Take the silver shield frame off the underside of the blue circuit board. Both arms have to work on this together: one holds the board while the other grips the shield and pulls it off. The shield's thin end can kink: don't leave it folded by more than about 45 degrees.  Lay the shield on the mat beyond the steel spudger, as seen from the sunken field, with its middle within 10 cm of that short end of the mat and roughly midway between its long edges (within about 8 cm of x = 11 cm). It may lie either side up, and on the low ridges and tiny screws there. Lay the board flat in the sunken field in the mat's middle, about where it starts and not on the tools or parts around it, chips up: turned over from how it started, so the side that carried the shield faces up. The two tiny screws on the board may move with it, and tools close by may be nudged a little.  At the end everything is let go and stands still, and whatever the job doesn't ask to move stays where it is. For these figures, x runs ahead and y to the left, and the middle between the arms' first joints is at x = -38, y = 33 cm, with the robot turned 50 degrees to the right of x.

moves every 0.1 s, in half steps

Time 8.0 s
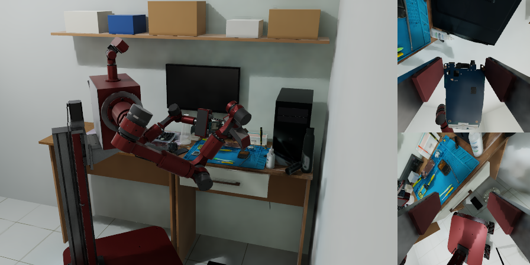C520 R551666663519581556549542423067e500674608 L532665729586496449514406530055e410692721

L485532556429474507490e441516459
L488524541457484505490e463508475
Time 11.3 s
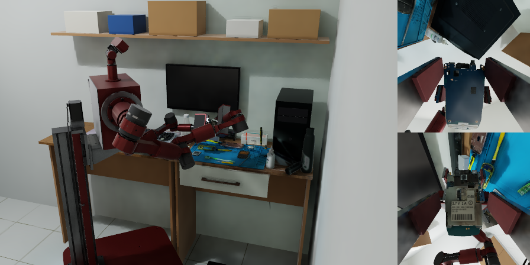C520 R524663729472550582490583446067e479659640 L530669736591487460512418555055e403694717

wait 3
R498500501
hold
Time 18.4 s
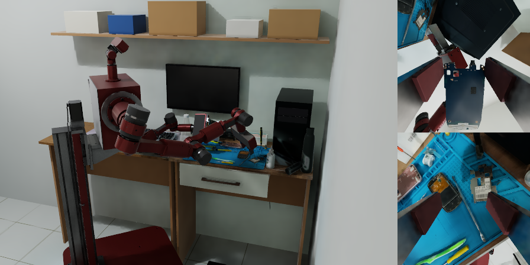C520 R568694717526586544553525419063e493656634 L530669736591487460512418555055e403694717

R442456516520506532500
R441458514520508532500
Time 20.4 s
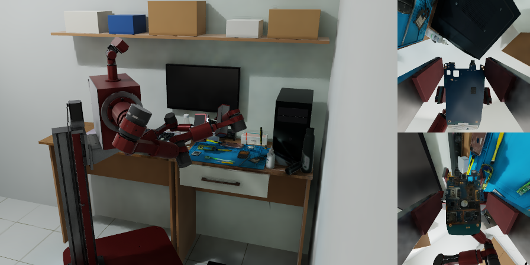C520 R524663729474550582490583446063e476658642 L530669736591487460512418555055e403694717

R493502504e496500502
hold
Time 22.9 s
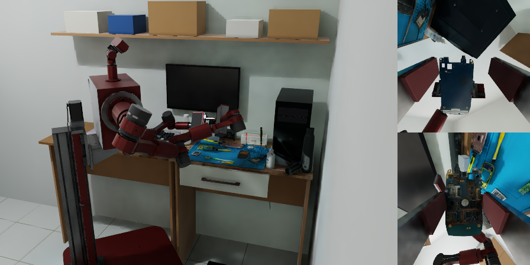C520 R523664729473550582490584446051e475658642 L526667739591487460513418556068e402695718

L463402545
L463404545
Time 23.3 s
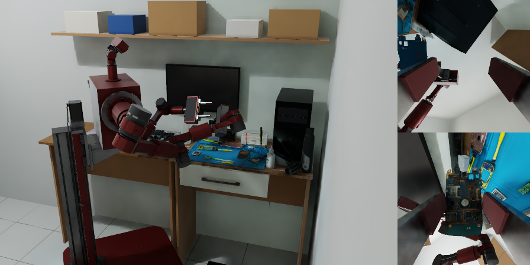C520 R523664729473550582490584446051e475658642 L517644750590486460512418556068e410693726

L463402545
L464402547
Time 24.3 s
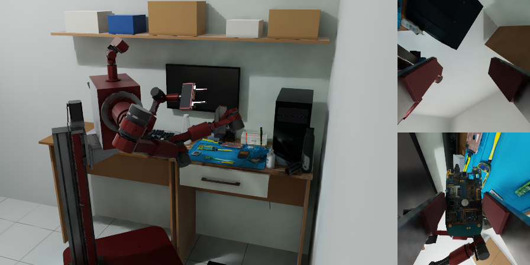C520 R521667731474555579493581441051e475658643 L512628757591486460512418555068e417691736

R465596535457494467490e474498514
R469612531450492454490e470498516
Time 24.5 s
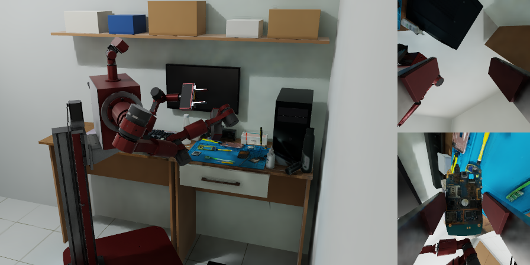C520 R518678735480570569504571429051e472657644 L512628757591486460512418555068e417691736

R482614521448492442490e466500517
R500604509448492435490e465502515
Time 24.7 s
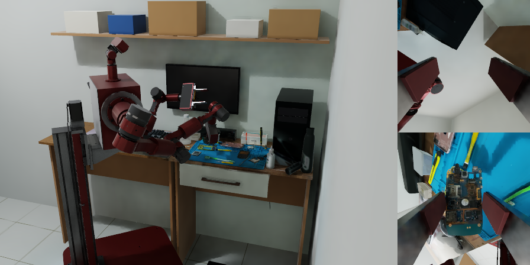C520 R516692737500587549523547415051e468657646 L512628757591486460512418555068e417691736

R519582501453490430490e468500513
R530554497461488433490e472500511
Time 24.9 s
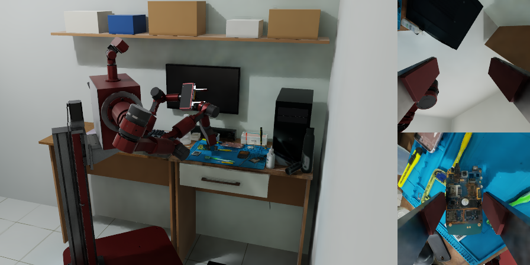C520 R519700737522591534536525410051e465657648 L512628757591486460512418555068e417691736

R531530499467488440490e475500509
R528514501477488453490e483500507
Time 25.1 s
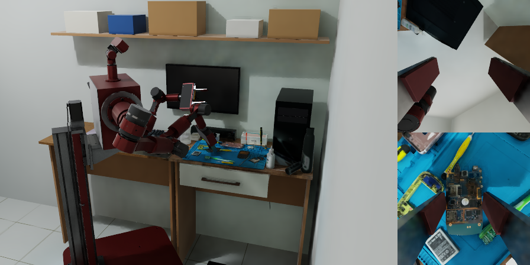C520 R521703737536590527541510409051e463657648 L512628757591486460512418555068e417691736

R517502502487492473490e489500504
R507500501494498489490e496500502
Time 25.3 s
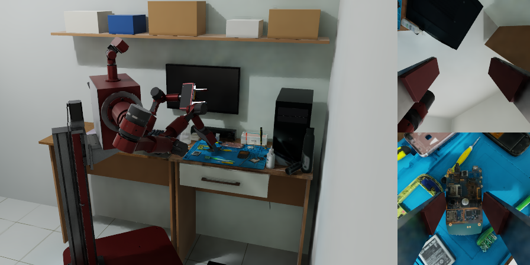C520 R523703738545586523545501411051e462657649 L512628757591486460512418555068e417691736

hold
hold
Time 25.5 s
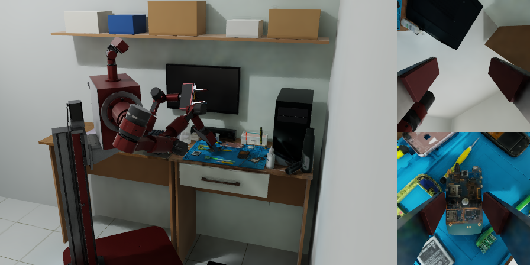C520 R523703738546586523545500411051e462657649 L512628757591486460512418555068e417691736

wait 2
R498504492
R499508485503500501490
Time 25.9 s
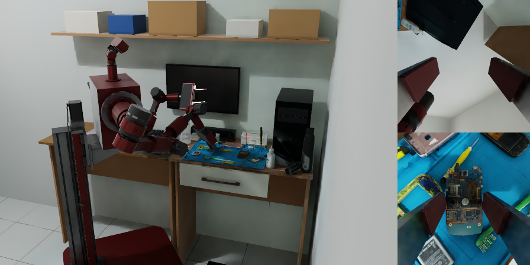C520 R523703737546586524545500411051e461658649 L512628757591486460512418555068e417691736

R499514489
R500518496
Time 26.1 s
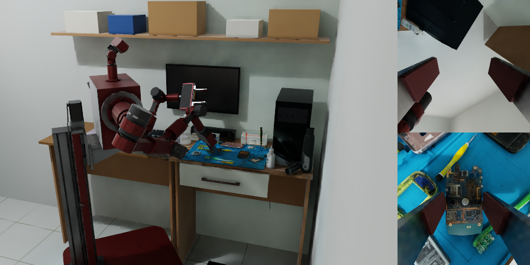C520 R523704736546586524545501411051e460660648 L512628757591486460512418555068e417691736

R500518500
R500520500
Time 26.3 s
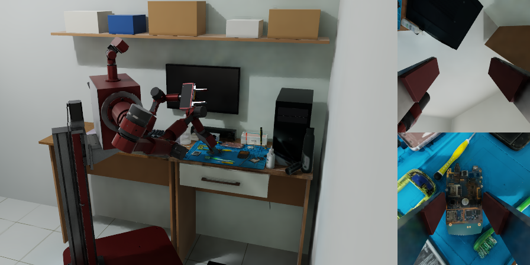C520 R523706736546586524545501411051e460661647 L512628757591486460512418555068e417691736

R500518500
R500514500
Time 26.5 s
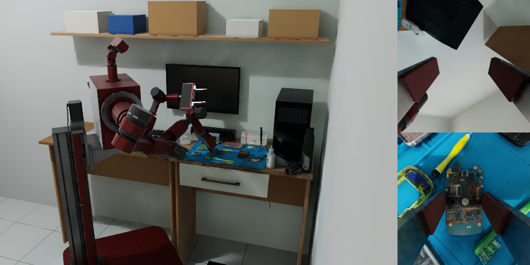C520 R523708736546586524545501411051e460661647 L512628757591486460512418555068e417691736

R499510498
R499506498
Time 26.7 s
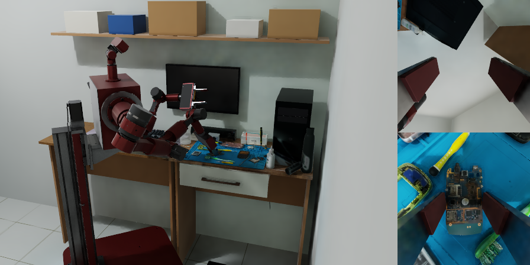C520 R523709736546586524545501411051e460662647 L512628757591486460512418555068e417691736

R500502500500500500514
R500502500500500500512e493496504
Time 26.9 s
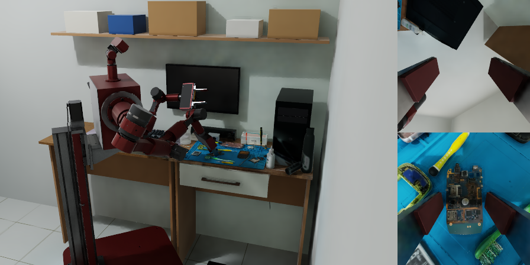C520 R523709736546586524545501411061e460662647 L512628757591486460512418555068e417691736

Re491496505
hold
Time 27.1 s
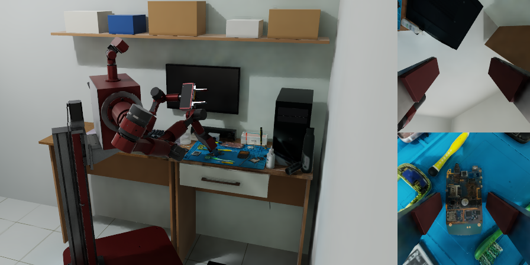C520 R523709736546585524545501411063e459662647 L512628757591486460512418555068e417691736

hold
hold
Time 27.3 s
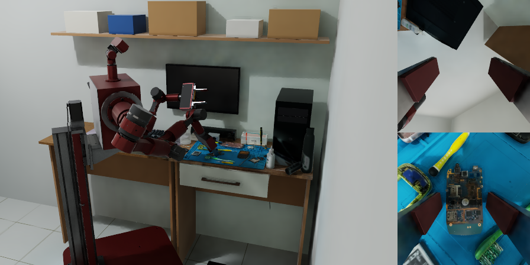C520 R523709736546585524545501411063e459661647 L512628757591486460512418555068e417691736

R500474500
R500450500
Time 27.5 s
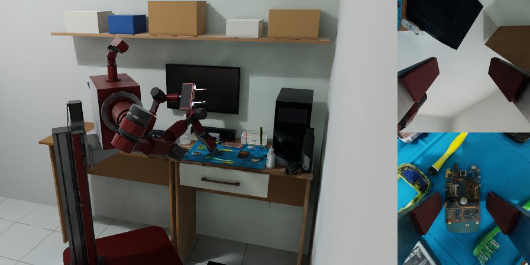C520 R523707735545586524545501411063e459661647 L512628757591486460512418555068e417691736

R487426493
R473412488
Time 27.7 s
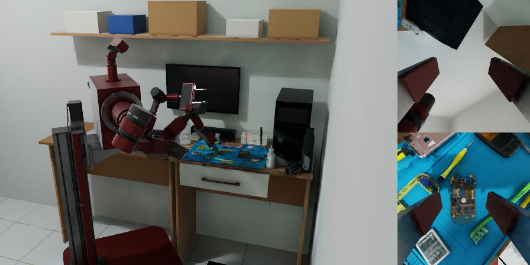C520 R521698734546586524545501411063e458660648 L512628757591486460512418555068e417691736

R480446493
R495486498
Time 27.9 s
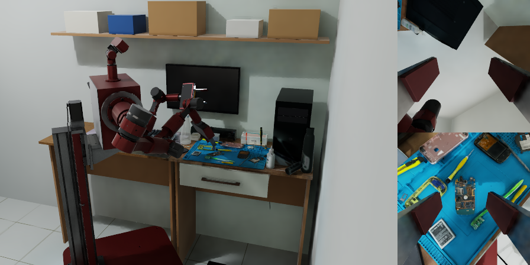C520 R519693734546585525545501411063e457659649 L512628757591486460512418555068e417691736

hold
hold
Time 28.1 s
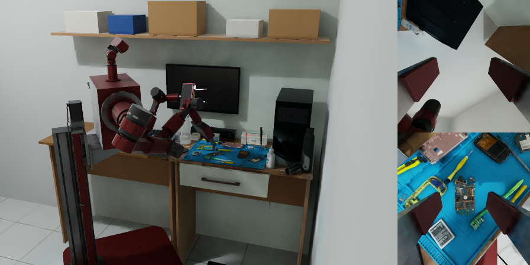C520 R519693734546585524545501411063e457659649 L512628757591486460512418555068e417691736

hold
hold
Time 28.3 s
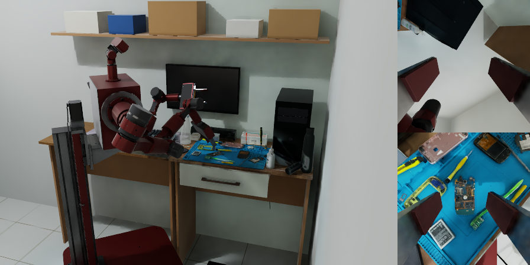C520 R519693734546585524545501411063e457659649 L512628757591486460512418555068e417691736

hold
hold
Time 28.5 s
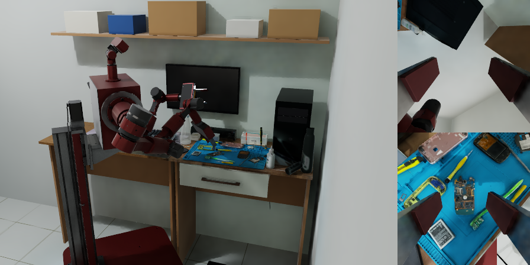C520 R520693734546585524545501411063e457659649 L512628757591486460512418555068e417691736

hold
hold
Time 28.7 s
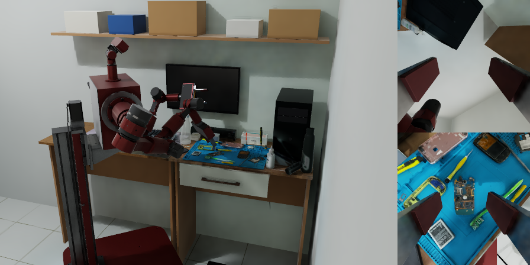C520 R520693734546586524545501411063e457659649 L512628757591486460512418555068e417691736

hold
hold
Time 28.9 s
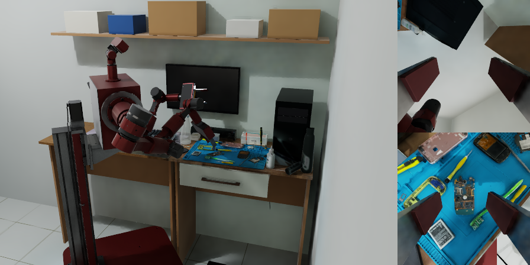C520 R520693734546586524545501411063e457659649 L512628757591486460512418555068e417691736

hold
hold
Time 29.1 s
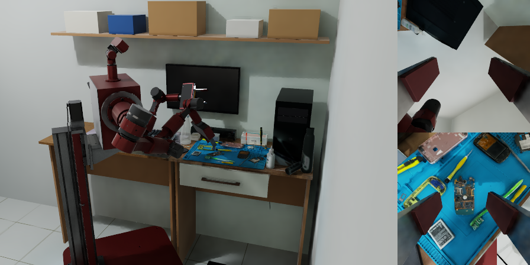C520 R520693734546586524545501411063e457659649 L512628757591486460512418555068e417691736

done
